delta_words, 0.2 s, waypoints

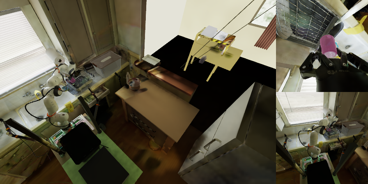R -1026 1373 1418, -41 91 7, -14 2 -99, 62. Camera 1649, 0 77 64, 100 0 0

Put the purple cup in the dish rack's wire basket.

R right 39 down 12 away 32 tipnear 1 ccw 6 tipleft 1 close 41
